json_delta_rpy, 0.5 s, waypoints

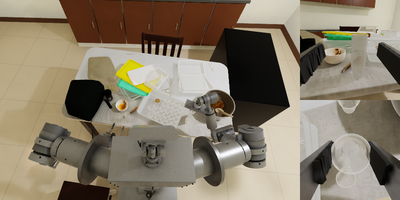R 425 -348 99, 24 -10 -97, -39 -92 0, 41. L 268 233 129, 95 -30 6, -31 -95 1, 72. Camera -197 24 1382, 48 -1 -87, 1 -100 2

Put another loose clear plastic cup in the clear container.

{"right": {"position": {"x": 24.0, "y": 148.9, "z": 19.9}, "rotation": {"roll": 0.3, "pitch": 0.1, "yaw": 28.9}, "grip": 0.40}, "left": {"position": {"x": 0.1, "y": 0.0, "z": 0.0}, "grip": 0.74}}
